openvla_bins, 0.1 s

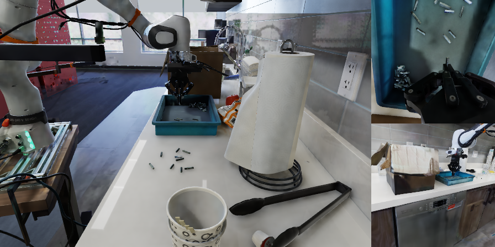R -29 -101 1031, -1 93 38, -99 4 -14, 5. Camera 380, 0 -92 -39

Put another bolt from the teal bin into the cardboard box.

128 123 126 128 128 128 0
